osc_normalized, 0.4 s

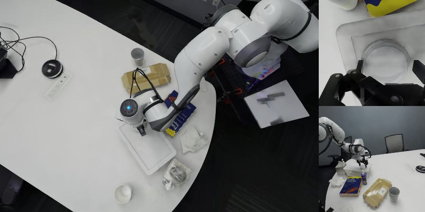R 729 54 134, -2 0 -100, -7 100 0, 87. Camera 698 256 1096, -11 -26 -96, -92 39 0

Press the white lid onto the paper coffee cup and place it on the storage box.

[0.000, 0.004, -0.037, -0.011, -0.003, 0.005, -0.83]
